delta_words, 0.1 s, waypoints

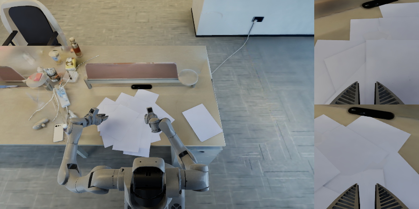R -81 1311 723, -18 75 64, 96 0 27, 27. L -438 1305 709, 32 74 59, 88 0 -47, 26. Camera 1385, -1 85 53, 100 1 0

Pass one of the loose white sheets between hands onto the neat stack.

R left 15 up 3 away 5 tipaway 0 close 1 L right 0 tipaway 0 open 1
